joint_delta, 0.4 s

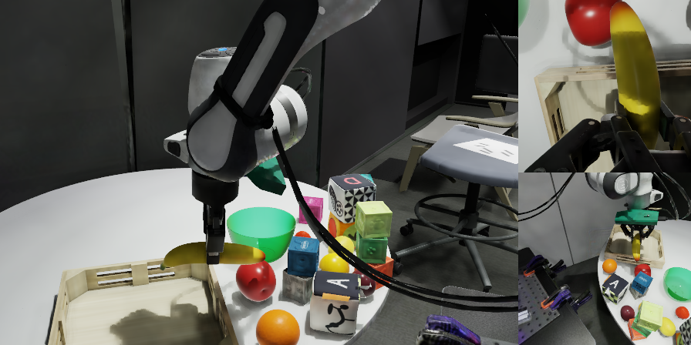R joints 6 25 -18 -127 7 158 -44, 572 -143 140, 12 -11 -99, -46 87 -15, 33. Camera 234 547 570, 32 -88 -35, -94 -34 0

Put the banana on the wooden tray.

R521605495639474459530467
